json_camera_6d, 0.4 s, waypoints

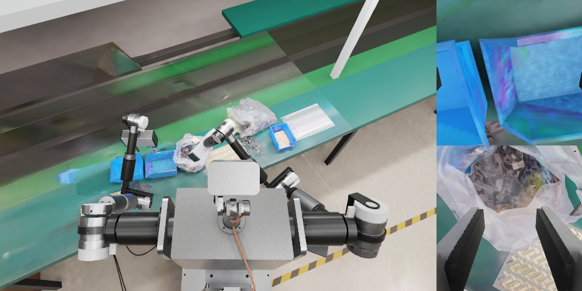R -101 17 1244, -34 16 93, 61 -72 35, 30. L -366 26 1332, 3 47 88, 100 1 -3, 82. Camera 1291, -1 -50 -86
{"right": {"position": [-0.101, 0.017, 1.244], "rotation": [-0.718, -0.680, -0.151, 0.606, -0.716, 0.347], "gripper": 0.030}, "left": {"position": [-0.366, 0.026, 1.332], "rotation": [0.024, -0.882, 0.471, 0.999, 0.009, -0.034], "gripper": 0.082}}

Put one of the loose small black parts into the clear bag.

{"done": true}
